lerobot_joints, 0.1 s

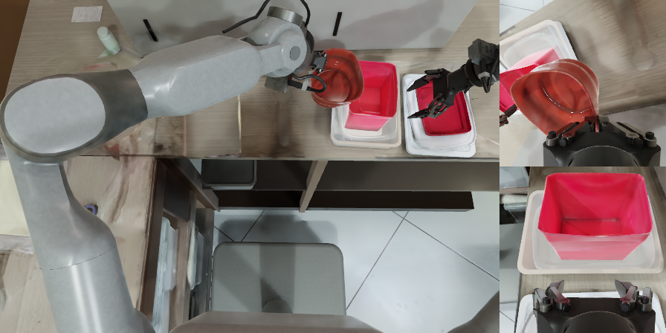R joints 48 48 -128 51 75 17 -69, 589 -351 65, 4 48 -88, 100 -8 0, 80. L joints 124 80 -83 -78 26 -28 23, 629 -96 191, 39 -36 -85, 43 88 -17, 6. Camera 148 4 918, 30 7 -95, 2 -100 -7
{"right_j1.pos": 48.1, "right_j2.pos": 48.4, "right_j3.pos": -127.8, "right_j4.pos": 50.6, "right_j5.pos": 74.6, "right_j6.pos": 17.2, "right_j7.pos": -68.7, "right_grip.pos": 89, "left_j1.pos": 124.5, "left_j2.pos": 80.3, "left_j3.pos": -83.0, "left_j4.pos": -78.4, "left_j5.pos": 26.2, "left_j6.pos": -28.4, "left_j7.pos": 23.0, "left_grip.pos": 7}

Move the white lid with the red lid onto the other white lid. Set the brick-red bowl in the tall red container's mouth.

{"right_j1.pos": 43.1, "right_j2.pos": 49.2, "right_j3.pos": -126.0, "right_j4.pos": 47.6, "right_j5.pos": 76.1, "right_j6.pos": 18.7, "right_j7.pos": -68.1, "right_grip.pos": 90, "left_j1.pos": 124.5, "left_j2.pos": 80.3, "left_j3.pos": -83.0, "left_j4.pos": -78.4, "left_j5.pos": 26.2, "left_j6.pos": -28.4, "left_j7.pos": 23.0, "left_grip.pos": 0}
